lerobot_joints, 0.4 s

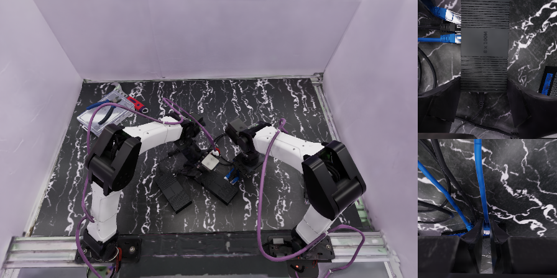R joints 32 98 64 -55 7 87, 241 -134 36, 7 -11 -99, -81 -59 1, 9. L joints -37 121 86 -58 47 94, 245 -6 28, -48 -56 -67, -77 64 1, 65. Camera -117 -14 843, 53 -1 -84, -2 -100 0
{"right_j1.pos": 32.4, "right_j2.pos": 98.5, "right_j3.pos": 64.1, "right_j4.pos": -55.4, "right_j5.pos": 7.2, "right_j6.pos": 86.8, "right_grip.pos": 11, "left_j1.pos": -36.7, "left_j2.pos": 121.4, "left_j3.pos": 86.3, "left_j4.pos": -58.2, "left_j5.pos": 46.9, "left_j6.pos": 93.6, "left_grip.pos": 76}

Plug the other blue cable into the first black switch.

{"right_j1.pos": 32.3, "right_j2.pos": 98.7, "right_j3.pos": 63.6, "right_j4.pos": -55.2, "right_j5.pos": 6.5, "right_j6.pos": 86.7, "right_grip.pos": 0, "left_j1.pos": -36.8, "left_j2.pos": 123.4, "left_j3.pos": 85.1, "left_j4.pos": -57.8, "left_j5.pos": 41.6, "left_j6.pos": 92.8, "left_grip.pos": 46}
